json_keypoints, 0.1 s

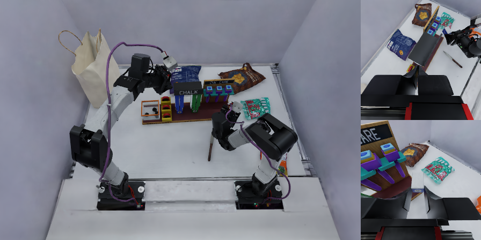R 362 -218 94, 84 -52 -13, -53 -85 -4, 32. L 394 82 267, 48 -72 -50, -84 -55 -1, 0. Camera -171 40 954, 49 0 -87, -1 -100 0
{"right": {"points": [260.8, -155.8, 110.6, 375.6, -196.5, 95.5, 348.1, -240.3, 93.5]}, "left": {"points": [336.3, 168.5, 326.6, 385.5, 76.3, 266.6, 402.2, 87.3, 266.8]}}

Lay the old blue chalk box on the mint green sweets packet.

{"right": {"points": [299.4, -177.6, 125.1, 403.0, -240.1, 113.7, 378.2, -268.8, 110.0]}, "left": {"points": [336.1, 168.6, 326.8, 385.3, 76.4, 266.8, 402.1, 87.4, 267.0]}}
